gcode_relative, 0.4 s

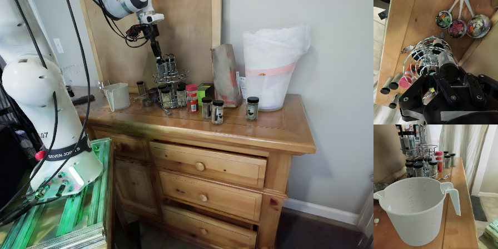R 404 374 225, 17 -5 -98, 28 96 0, 45. Camera 216 -591 348, 26 85 -45, 94 -33 -9

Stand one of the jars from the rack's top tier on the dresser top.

G91 G1 X-11.9 Y-3.8 Z47.5 A0.0 B-0.2 C0.5 S5.7
